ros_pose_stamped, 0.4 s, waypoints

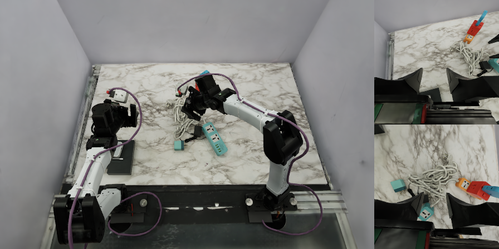R 383 13 125, 35 59 -72, 93 -33 18, 65. L 339 276 183, 91 -22 -35, -24 -97 0, 68. Camera -168 41 960, 49 -1 -87, -1 -100 0
right_pose: {position: {x: 0.3830, y: 0.0133, z: 0.1253}, orientation: {x: -0.738, y: -0.563, z: -0.343, w: 0.140}}
right_gripper: {position: 0.0654}
left_pose: {position: {x: 0.3392, y: 0.2763, z: 0.1829}, orientation: {x: 0.815, y: -0.099, z: 0.567, w: 0.067}}
left_gripper: {position: 0.0679}

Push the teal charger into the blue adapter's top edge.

right_pose: {position: {x: 0.2864, y: 0.0529, z: 0.0803}, orientation: {x: -0.726, y: -0.681, z: -0.084, w: 0.034}}
right_gripper: {position: 0.0642}
left_pose: {position: {x: 0.3391, y: 0.2760, z: 0.1829}, orientation: {x: 0.815, y: -0.100, z: 0.566, w: 0.067}}
